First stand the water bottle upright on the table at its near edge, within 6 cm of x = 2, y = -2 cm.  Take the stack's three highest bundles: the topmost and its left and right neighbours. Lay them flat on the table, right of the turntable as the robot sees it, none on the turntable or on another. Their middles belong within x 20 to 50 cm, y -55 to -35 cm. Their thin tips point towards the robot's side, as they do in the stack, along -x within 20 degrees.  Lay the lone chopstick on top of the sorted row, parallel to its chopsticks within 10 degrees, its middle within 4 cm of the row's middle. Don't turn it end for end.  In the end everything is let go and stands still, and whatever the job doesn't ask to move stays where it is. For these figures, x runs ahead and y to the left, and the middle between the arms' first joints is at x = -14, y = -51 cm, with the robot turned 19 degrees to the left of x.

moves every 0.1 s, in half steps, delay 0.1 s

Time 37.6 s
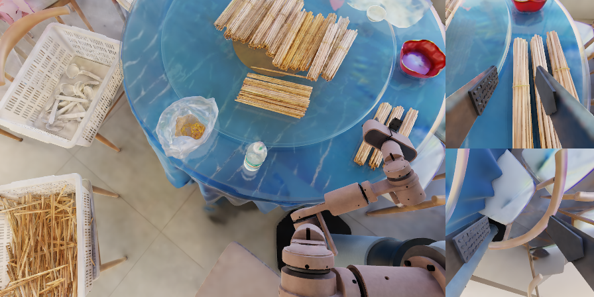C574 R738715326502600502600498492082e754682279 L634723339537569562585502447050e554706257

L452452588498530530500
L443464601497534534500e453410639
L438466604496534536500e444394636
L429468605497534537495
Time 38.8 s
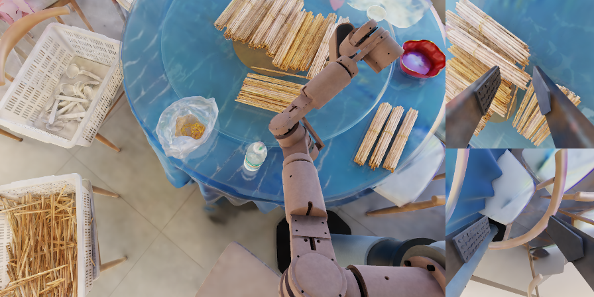C574 R738715326502600502600498492082e754682279 L584708388513594533503532405042e531653310

L381534532496526520500e467492501
L412554523498522514495e481514494
L449564514499514507500
L471552507499508504500
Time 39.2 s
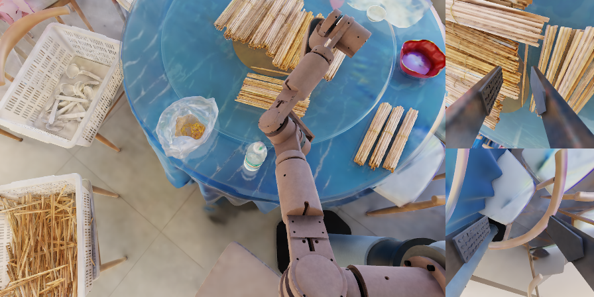C574 R738715326502600502600498492082e754682279 L564715395507595530481531407037e525651311

L482536503500504503500
L493516502
L497506500
hold
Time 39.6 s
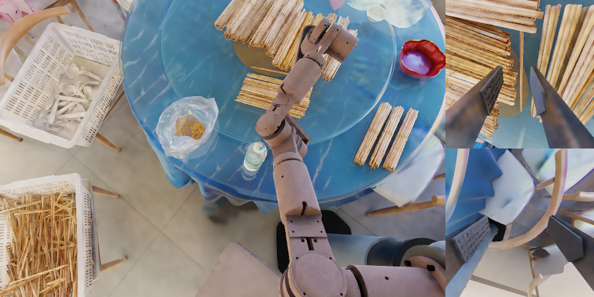C574 R738715326502600502600498492082e754682279 L561722396507595529478530407036e524653310

hold
L498512499500500500488
L498524499498500499488
L500544503498500499481
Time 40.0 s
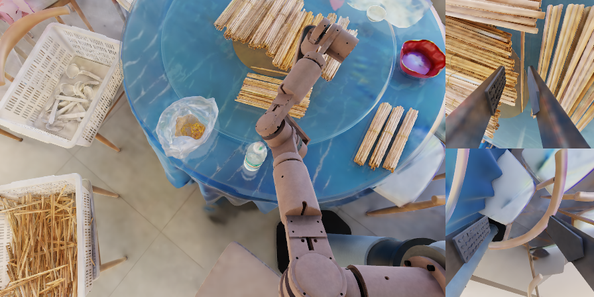C574 R738715326502600502600498492082e754682279 L561723396507595530478530407027e524654310

L501560508500500500484
L502554510500500500493
L505542510
L504530508
